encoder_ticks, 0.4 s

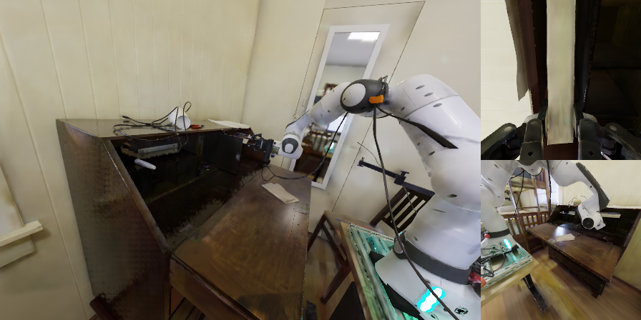R joints -44 45 0 -91 124 116 -55, 706 -456 188, 100 7 1, 1 -2 -100, 30. Camera 391 488 385, 32 -89 -32, -91 -38 17
1544,2561,2048,1007,3457,3372,1417,30

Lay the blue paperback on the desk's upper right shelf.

1584,2674,2053,1182,3483,3449,1455,0
